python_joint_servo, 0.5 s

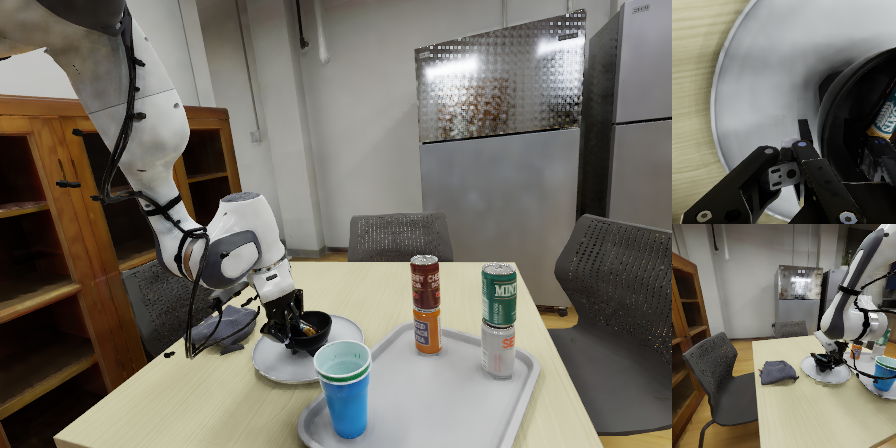R joints 13 32 -10 -132 27 177 75, 565 -18 63, 24 -3 -97, 96 -14 24, 30. Camera -18 -347 464, 92 31 -23, 29 -95 -12
arm.servo_j([0.220, 0.555, -0.169, -2.307, 0.465, 3.088, 1.303])
arm.gripper.move(0.030)

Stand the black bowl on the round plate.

arm.servo_j([0.431, 0.364, -0.404, -2.377, 0.372, 2.900, 1.390])
arm.gripper.move(0.034)
